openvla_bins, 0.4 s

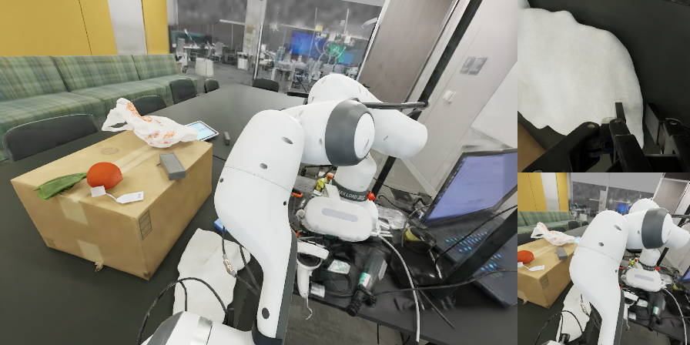R -165 407 505, -14 29 95, -8 95 -31, 23. Camera 654, 16 -83 -53

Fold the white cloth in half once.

128 128 128 128 128 128 0
